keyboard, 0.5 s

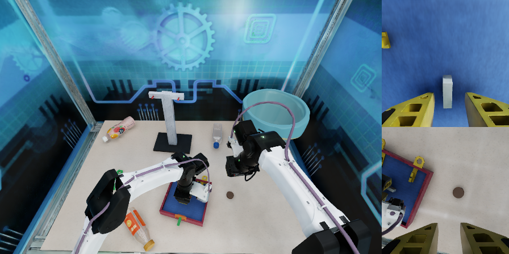R 154 605 348, -14 97 22, 98 10 19, 19. L -33 763 329, 0 100 0, -27 0 -96, 29. Camera 807, -1 72 69, 100 1 0

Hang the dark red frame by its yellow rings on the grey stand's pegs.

L> a1 r1 w1 x1
